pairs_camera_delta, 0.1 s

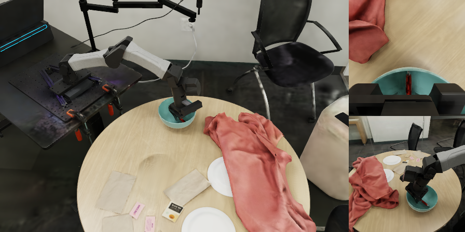R 24 4 1428, 19 81 55, -83 43 -36, 37. Camera 1070, -1 -68 -73

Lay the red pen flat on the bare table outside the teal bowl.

position x=-1 y=-2 z=+0 rotation rx=+0.1 ry=-0.3 rz=-0.2 grip=+1
